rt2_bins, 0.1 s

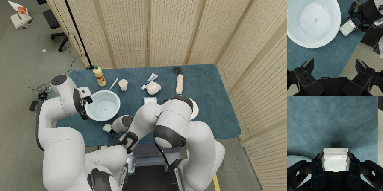R 258 279 47, 16 44 -88, -95 31 -1, 43. L 281 407 286, 0 0 -100, -86 -51 0, 85. Camera -106 40 1141, 51 1 -86, 2 -100 0

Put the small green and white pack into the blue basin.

0 128 128 130 128 128 128 245 128 128 128 128 128 128 0
